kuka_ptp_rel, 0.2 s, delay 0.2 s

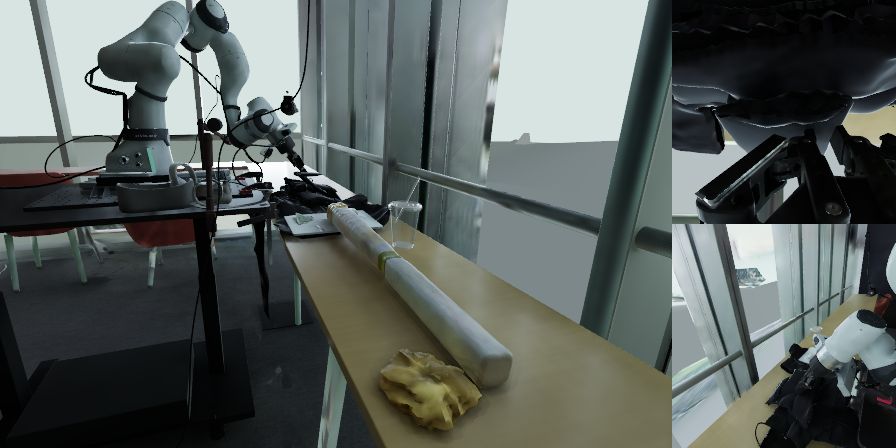R joints 62 49 -36 -137 -10 208 49, 536 219 148, 55 3 -83, -7 100 -1, 20. Camera 258 -1316 372, 25 93 -28, 96 -26 0

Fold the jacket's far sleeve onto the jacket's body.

PTP_REL {A1 -0.09, A2 -0.01, A3 0.08, A4 0.10, A5 0.03, A6 -0.08, A7 -0.06}
GRIP(0.0)
